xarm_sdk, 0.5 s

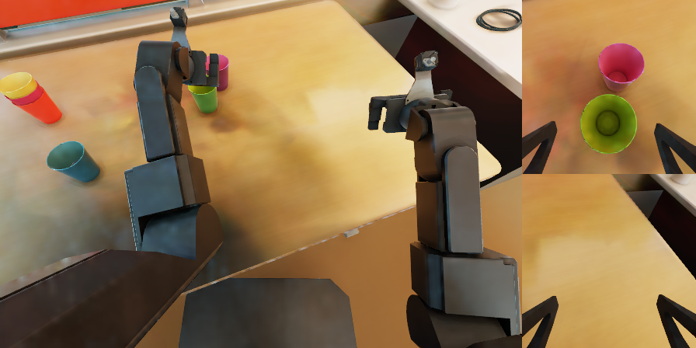R 604 -271 134, 84 -8 -54, -1 -99 14, 99. L 713 191 129, 71 -6 -70, -7 -100 1, 98. Base. Camera 217 25 508, 49 0 -87, 1 -100 0
right.set_servo_cartesian([604.4, -270.7, 133.8, 165.4, -56.2, 11.7])
right.set_gripper_position(842)
left.set_servo_cartesian([712.8, 190.7, 129.3, 178.8, -45.5, -3.3])
left.set_gripper_position(837)
base.move(0.0, 0.0, 0.0)

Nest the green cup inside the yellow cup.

right.set_servo_cartesian([604.4, -270.7, 133.8, 165.4, -56.1, 11.6])
left.set_servo_cartesian([714.5, 179.7, 129.3, 178.3, -45.6, -3.8])
left.set_gripper_position(850)
